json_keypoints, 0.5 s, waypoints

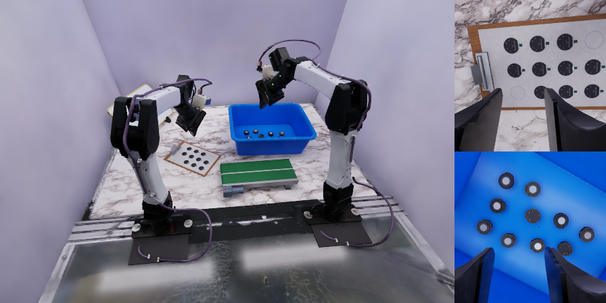R 447 -130 212, 57 29 -77, 46 -89 0, 47. L 365 206 143, 47 -22 -86, -60 -79 -12, 40. Camera -386 112 710, 73 -6 -68, -8 -100 0
{"right": {"points": [379.2, -165.4, 304.9, 431.9, -100.8, 212.3, 462.7, -160.2, 212.6]}, "left": {"points": [308.9, 232.1, 245.7, 347.0, 182.2, 139.1, 382.7, 229.4, 146.5]}}

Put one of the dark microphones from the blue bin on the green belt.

{"right": {"points": [393.4, -123.8, 227.1, 443.3, -63.2, 130.6, 471.5, -122.5, 130.2]}, "left": {"points": [355.6, 233.9, 228.5, 353.7, 200.2, 109.5, 406.9, 226.8, 116.2]}}
